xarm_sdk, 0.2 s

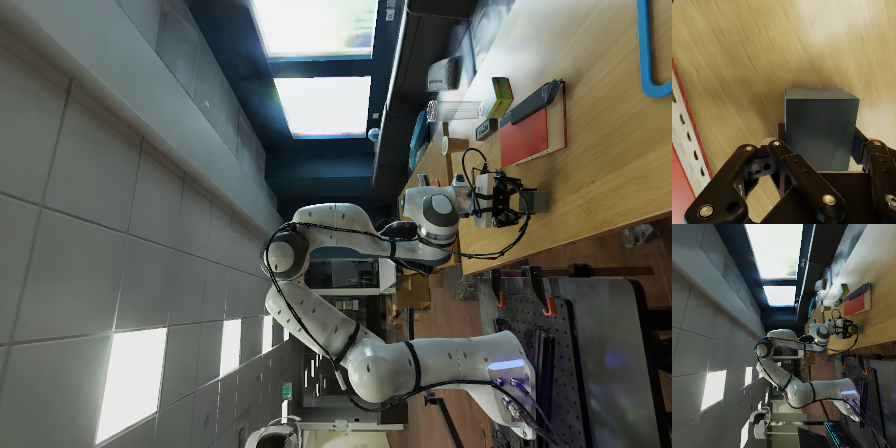R 405 50 23, 0 1 -100, -95 30 0, 58. Camera 193 -828 516, 18 98 4, 0 4 -100
arm.set_servo_cartesian([405.1, 49.8, 23.4, 179.9, 0.4, -107.5])
arm.set_gripper_position(563)

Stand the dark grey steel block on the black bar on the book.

arm.set_servo_cartesian([405.3, 49.8, 28.3, 180.0, 0.4, -107.5])
arm.set_gripper_position(177)
